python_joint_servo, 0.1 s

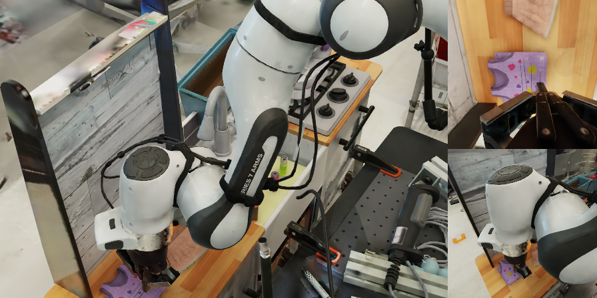R joints 13 61 16 -98 -45 157 -32, 543 333 52, 10 1 -99, -99 -9 -10, 0. Camera -5 795 1050, 45 -58 -68, -79 -62 0
arm.servo_j([0.232, 1.069, 0.286, -1.703, -0.787, 2.748, -0.566])
arm.gripper.move(0.000)

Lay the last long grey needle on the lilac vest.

arm.servo_j([0.222, 1.117, 0.299, -1.647, -0.785, 2.716, -0.615])
